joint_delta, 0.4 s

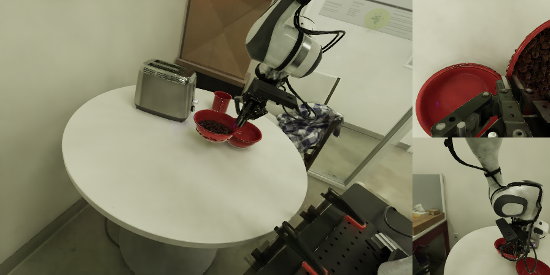R joints -8 30 -5 -126 32 158 -7, 543 -116 123, 10 16 -98, 55 81 19, 7. Camera 174 413 455, 57 -60 -56, -59 -78 23

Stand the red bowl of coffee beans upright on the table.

R521540539490536562518493
